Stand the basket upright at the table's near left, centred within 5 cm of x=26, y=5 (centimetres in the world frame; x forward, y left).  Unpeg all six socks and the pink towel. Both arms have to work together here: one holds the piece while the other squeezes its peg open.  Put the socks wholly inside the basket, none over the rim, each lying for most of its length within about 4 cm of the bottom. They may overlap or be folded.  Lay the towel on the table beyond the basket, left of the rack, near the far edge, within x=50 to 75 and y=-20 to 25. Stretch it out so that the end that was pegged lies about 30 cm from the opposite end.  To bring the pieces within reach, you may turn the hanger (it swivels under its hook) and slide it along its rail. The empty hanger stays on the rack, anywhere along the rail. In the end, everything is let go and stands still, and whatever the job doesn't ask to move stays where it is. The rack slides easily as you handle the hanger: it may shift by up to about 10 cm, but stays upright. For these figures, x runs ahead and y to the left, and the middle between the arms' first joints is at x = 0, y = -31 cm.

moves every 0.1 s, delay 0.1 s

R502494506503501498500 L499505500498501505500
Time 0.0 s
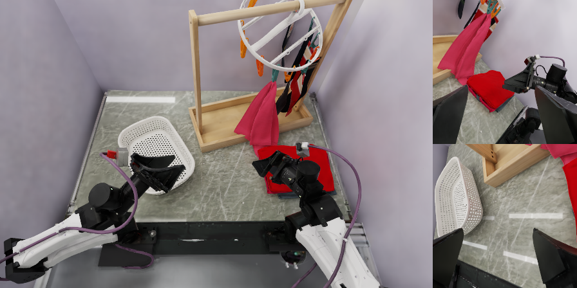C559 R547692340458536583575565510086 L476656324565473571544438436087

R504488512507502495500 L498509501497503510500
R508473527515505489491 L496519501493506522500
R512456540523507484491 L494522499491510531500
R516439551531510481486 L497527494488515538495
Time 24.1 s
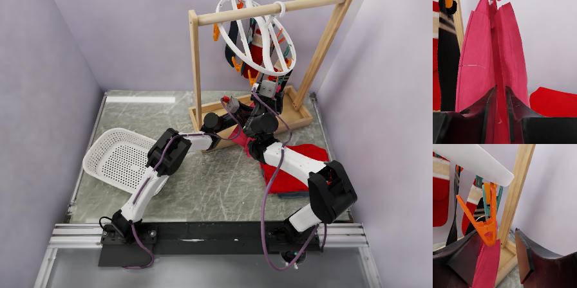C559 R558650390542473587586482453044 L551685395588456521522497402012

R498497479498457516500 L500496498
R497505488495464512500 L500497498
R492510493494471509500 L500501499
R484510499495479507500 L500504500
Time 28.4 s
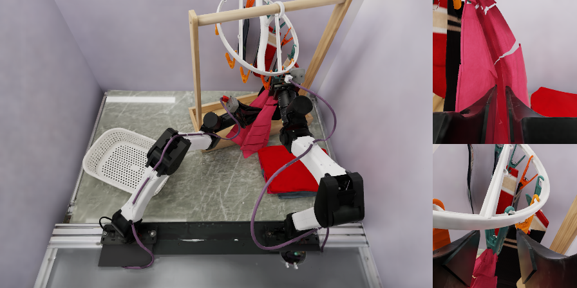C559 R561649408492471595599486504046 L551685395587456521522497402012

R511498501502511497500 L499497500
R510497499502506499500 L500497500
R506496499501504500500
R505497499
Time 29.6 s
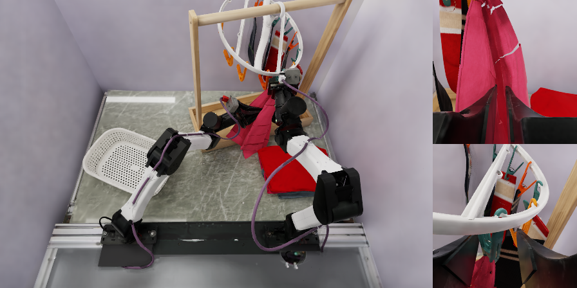C559 R563649408502470595598483493046 L551684395587456520521498402012

hold
hold
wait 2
R500499499501499500460
R500499499501499500460
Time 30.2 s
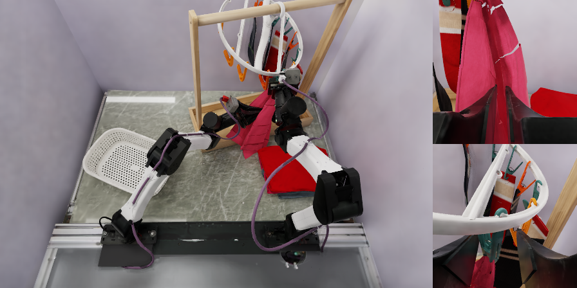C559 R563649408502470595598483492046 L551684395587456520521498402012

R501499499501500500465
R503502501500501499474 L499503499
R503502501500500499475 L499503500
R501502501499499499478 L499503499
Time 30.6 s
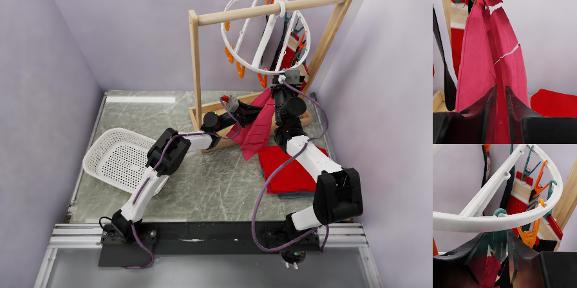C559 R563648408503468595598483491023 L551683395587455520521498402012

R496502500499498500478 L499503499
R494503500499497500478 L499503499
R494503500 L499503499
R494503500 L500502499
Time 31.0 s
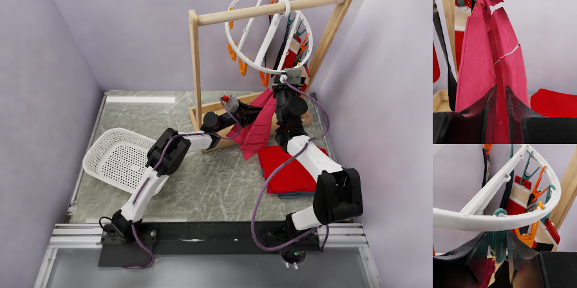C559 R564648408504468595598483490023 L551684395587455520521498402012

R495503500
R495503500
R496503500
R497503500
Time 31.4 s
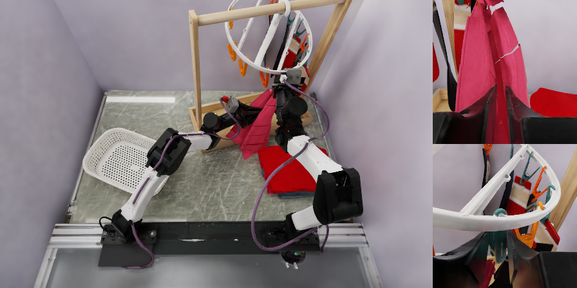C559 R564648408504468595598483490023 L551684395587456520521498402012

R498503500
R499503500
R499503500
R499503501
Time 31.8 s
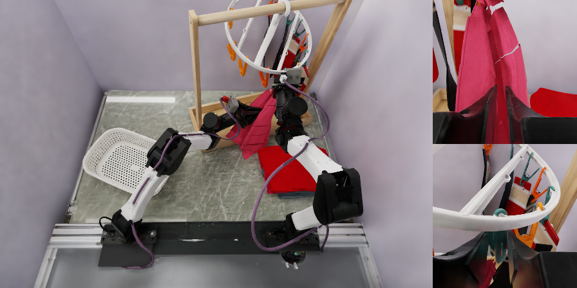C559 R564647408503468595598483491023 L551684395587456520521498402012

R499503501
R499503501
R500503501
R500503501
R500503501
R500503501
R500503501
R500503501 L498503500
R500503501 L496507500
R500503501 L487509499500499501490
R500503501 L479510497
R500503501 L463502498499500504490
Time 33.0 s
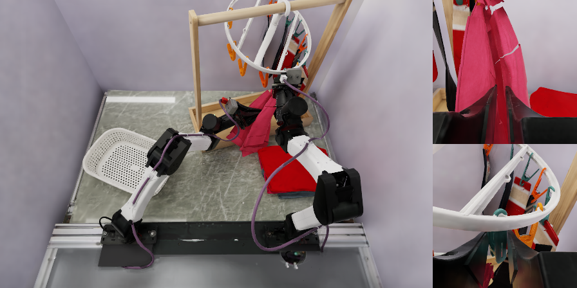C559 R563647408503468595598483492023 L549686394587455521522498403012

R500503501 L452491498498501507490
R500503501 L444466492501499505490
R500503501 L441453487502497504490
R500502500499500499524 L445446475503492502490
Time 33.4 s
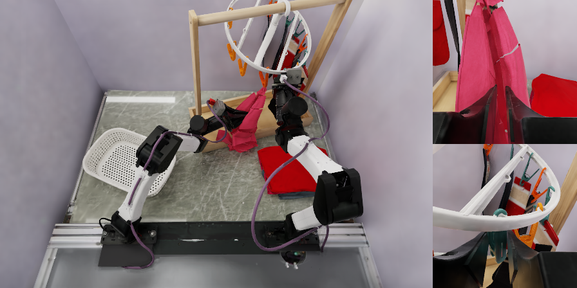C559 R563647408503468595598483492023 L535688394589462526526495404012

R500503500499500499524 L450447465503488501490
R500502500499500499522 L452450461503484501490
L450451465503479501490
R502497499 L452455471502478500490
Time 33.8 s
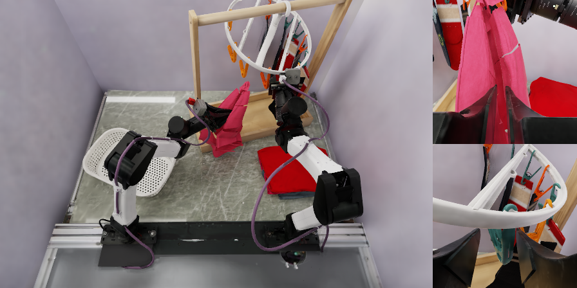C559 R563649408501470595598482493045 L520674384587462533534497406012

R502496499 L455461475500477501490
R502496499 L467475484499482501490
R501496499 L478489491497486503490
R501496499 L490503500496491503490
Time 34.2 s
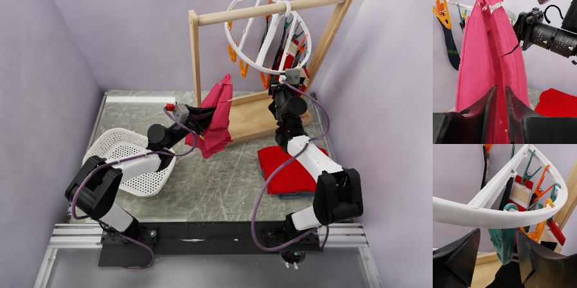C559 R563649408501470595598482493045 L504656373577457548553500415012

R501496499 L497513505494494504490
R501496500 L501513504495497504490
R501496500 L502508502497499503490
R500496500 L502504500
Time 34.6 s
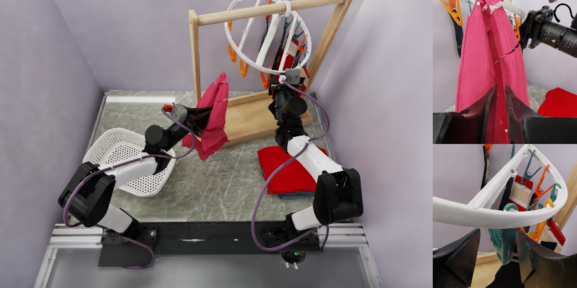C559 R563649408501470595598482493045 L501657373574460554558499419012

R500496499 L502502499
R500496499 L502500499
R501497500 L502499499
R501497500 L501498499
